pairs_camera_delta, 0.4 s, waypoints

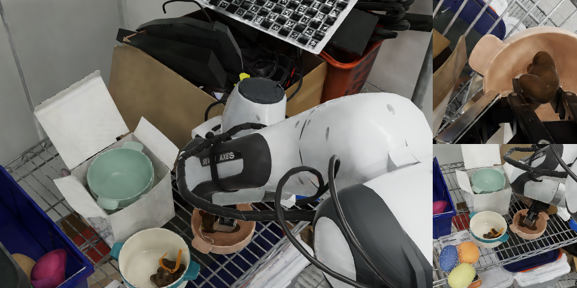R 5 138 1182, -17 63 76, -6 76 -65, 35. Camera 1030, 0 -65 -76

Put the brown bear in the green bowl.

position x=-11 y=-60 z=-71 rotation rx=-0.5 ry=+0.0 rz=+0.2 grip=-35
